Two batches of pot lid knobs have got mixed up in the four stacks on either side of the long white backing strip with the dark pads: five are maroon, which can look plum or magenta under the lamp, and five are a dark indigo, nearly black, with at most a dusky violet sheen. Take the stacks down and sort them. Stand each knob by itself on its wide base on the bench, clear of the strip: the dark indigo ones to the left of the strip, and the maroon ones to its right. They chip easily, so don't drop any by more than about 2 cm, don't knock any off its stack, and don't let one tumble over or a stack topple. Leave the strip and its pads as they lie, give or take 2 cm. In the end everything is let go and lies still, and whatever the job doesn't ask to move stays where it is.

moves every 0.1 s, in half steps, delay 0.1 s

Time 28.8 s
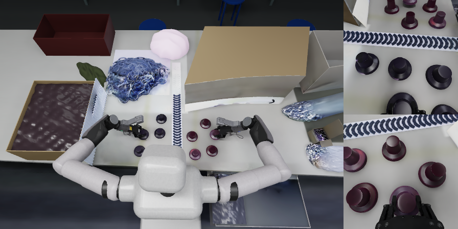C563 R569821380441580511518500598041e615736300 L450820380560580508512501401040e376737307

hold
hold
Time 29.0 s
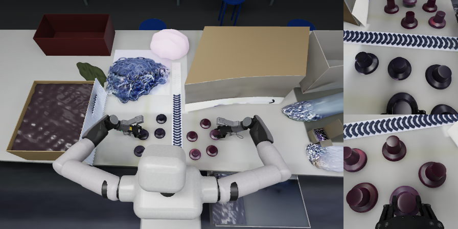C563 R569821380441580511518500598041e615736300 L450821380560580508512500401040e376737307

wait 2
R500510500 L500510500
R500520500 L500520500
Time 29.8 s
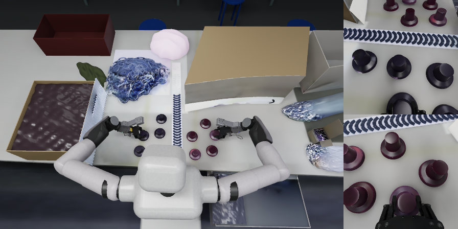C563 R570824380441580511519500598041e614737301 L450824380560580508512500401040e376738308

R498506498500500500517 L500504502500500500517
R498504498500500500517 L498502502500500500517
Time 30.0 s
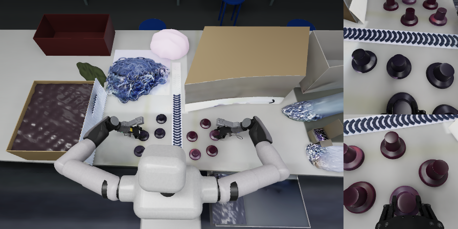C563 R570824380441580511519500598043e614737301 L450825380560580508512500401042e377739308

R502484496500500500527 L496482500500500500528
R504464496500500500517 L496462498500500500517
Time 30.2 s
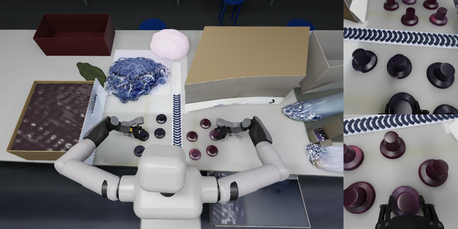C563 R569824380440580511519500598061e614737300 L450824379560580507512500401060e376738308

R510450499500500500510 L490448503500500500510
R512450501 L486444505
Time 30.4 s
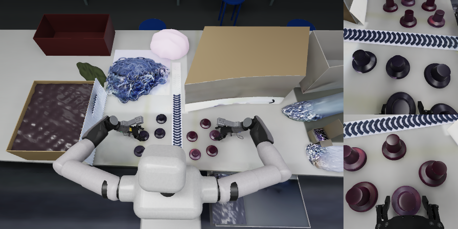C563 R570819380440580511519500598070e615735299 L449820379560580507512499401070e375736307

R516452498 L482446506
R518452498 L482448504
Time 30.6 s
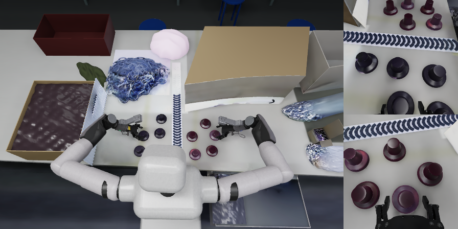C563 R572814379440579511518500598070e616733297 L447815379560580506512499401070e374734305

R520452498 L478450504
R522454498 L476450504
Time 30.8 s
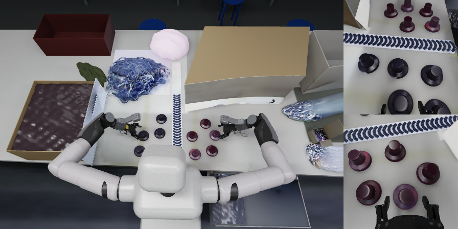C563 R574810379440579511518500598070e617731296 L445810379560580506512499401070e373732304

R514472499 L484466505
R506490501 L494484505
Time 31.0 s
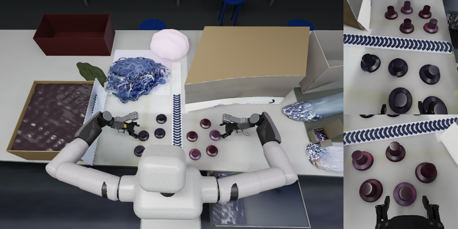C563 R576806379441580512519500598070e617730295 L443807379560580507512499401070e372731303

L500496502
L500496502
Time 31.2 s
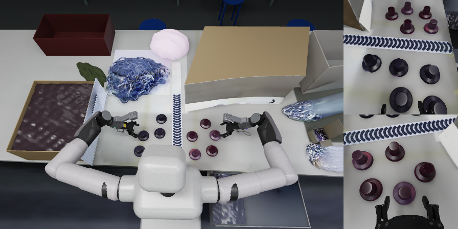C563 R576806379441580511519500598070e618730295 L444807379560580507512499401070e372731302

L500496502
L500496502
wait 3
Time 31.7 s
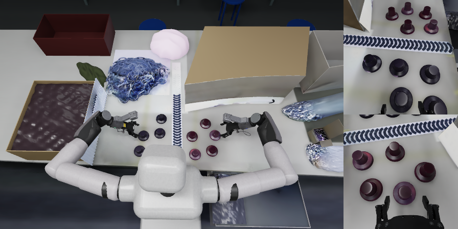C563 R576806379440580511519500598070e618730295 L444806379560580507512500401070e372731302

hold
hold
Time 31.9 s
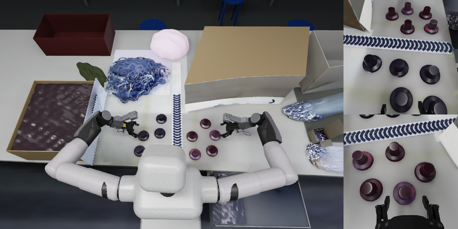C563 R576806379440580511519500598070e618730295 L444806379560580507512500401070e372731302

hold
hold
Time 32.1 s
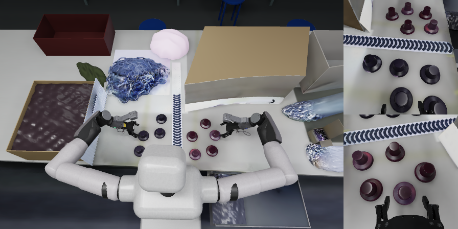C563 R576806379440580511519500598070e618730295 L444806379560580507512500401070e372731302

hold
hold
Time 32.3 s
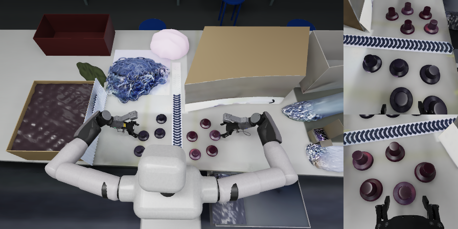C563 R575806379440580511519500598070e618730295 L444806379560580507512500401070e372731302

hold
hold
